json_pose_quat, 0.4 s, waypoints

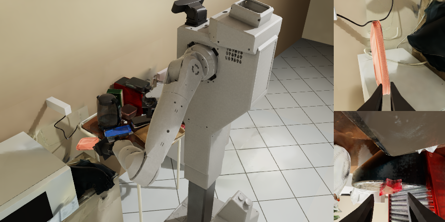R 562 -208 83, 41 -53 -74, 79 61 0, 41. L 441 385 176, 91 4 -41, -41 -2 -91, 10. Base. Head -12 65. Camera -685 1224 1337, 50 -65 -56, -79 -61 0
{"right": {"position": [0.562, -0.208, 0.083], "rotation": [0.320, 0.412, 0.838, -0.158], "gripper": 0.041}, "left": {"position": [0.441, 0.385, 0.176], "rotation": [0.392, -0.606, 0.579, -0.379], "gripper": 0.010}, "base": [0.000, 0.000, 0.000], "head": [-0.206, 1.128]}

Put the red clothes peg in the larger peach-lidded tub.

{"right": {"position": [0.566, -0.217, 0.074], "rotation": [0.320, 0.413, 0.837, -0.161]}, "left": {"rotation": [0.392, -0.606, 0.580, -0.378], "gripper": 0.000}, "head": [-0.206, 1.127]}
